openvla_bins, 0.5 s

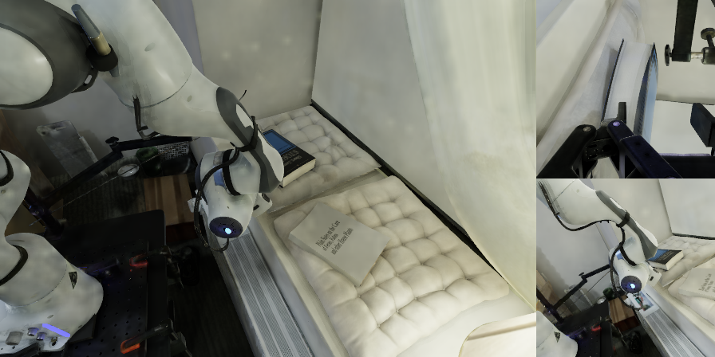R -49 -63 876, 12 -51 85, 5 -85 -52, 59. Camera 688, 0 -71 -70

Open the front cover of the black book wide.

148 116 140 128 128 127 150
